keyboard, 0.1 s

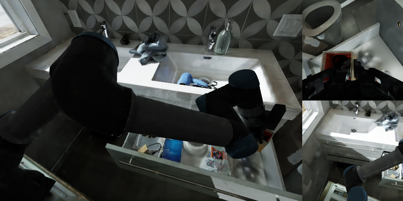R 391 539 300, 45 87 -23, -71 18 -68, 7. Camera 480, -4 71 70, 100 6 0

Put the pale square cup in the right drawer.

> f17 x1
